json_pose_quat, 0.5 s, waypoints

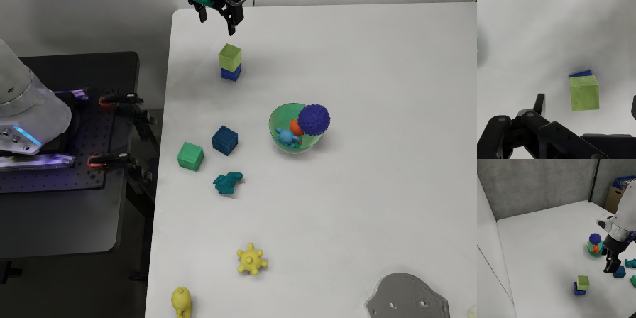R 449 200 249, 6 0 -100, -77 64 -5, 88. Camera 461 -462 789, 3 46 -89, 100 -6 0
{"arm": {"position": [0.449, 0.200, 0.249], "rotation": [0.026, -0.426, 0.904, -0.013], "gripper": 0.088}}

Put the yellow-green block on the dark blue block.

{"arm": {"position": [0.484, 0.267, 0.150], "rotation": [0.005, -0.490, 0.872, -0.003]}}
